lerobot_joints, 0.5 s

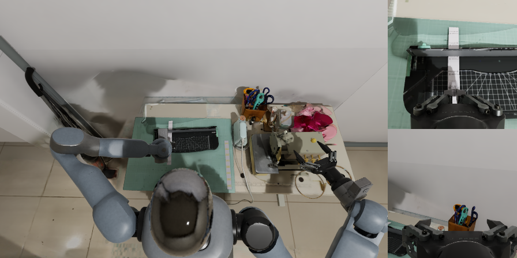R joints -122 54 121 121 64 -34 -54, 300 -450 367, 89 36 -28, 37 -93 2, 103. L joints -40 -46 94 -123 -142 -6 -63, 437 142 28, 45 2 -89, 4 -100 0, 9. Camera -27 -36 1157, 45 3 -89, 3 -100 -2
{"right_j1.pos": -121.7, "right_j2.pos": 54.5, "right_j3.pos": 121.2, "right_j4.pos": 121.4, "right_j5.pos": 64.5, "right_j6.pos": -34.4, "right_j7.pos": -54.4, "right_grip.pos": 100, "left_j1.pos": -40.2, "left_j2.pos": -45.9, "left_j3.pos": 94.4, "left_j4.pos": -123.4, "left_j5.pos": -142.4, "left_j6.pos": -6.0, "left_j7.pos": -63.0, "left_grip.pos": 9}

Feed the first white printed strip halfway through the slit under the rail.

{"right_j1.pos": -121.7, "right_j2.pos": 54.5, "right_j3.pos": 121.2, "right_j4.pos": 121.4, "right_j5.pos": 64.5, "right_j6.pos": -34.4, "right_j7.pos": -54.4, "right_grip.pos": 100, "left_j1.pos": -38.3, "left_j2.pos": -46.2, "left_j3.pos": 91.2, "left_j4.pos": -117.4, "left_j5.pos": -142.6, "left_j6.pos": -1.0, "left_j7.pos": -61.8, "left_grip.pos": 0}
